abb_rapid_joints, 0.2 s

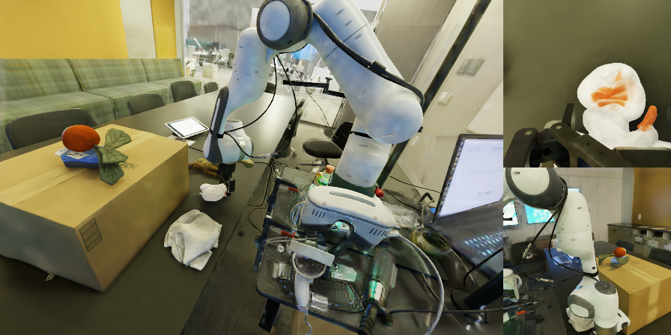R joints -8 49 -2 -129 38 178 -92, 446 -128 33, -1 0 -100, -70 72 0, 85. Camera 198 564 625, 17 -84 -52, -95 -28 15
MoveAbsJ [-7.6,48.6,-1.6,-128.6,38.2,177.7,-91.6], vmax, fine, tool0;
g_MoveTo 84.6;

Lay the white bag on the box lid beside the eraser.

MoveAbsJ [-8.1,50.2,-1.5,-126.7,37.9,177.5,-91.7], vmax, fine, tool0;
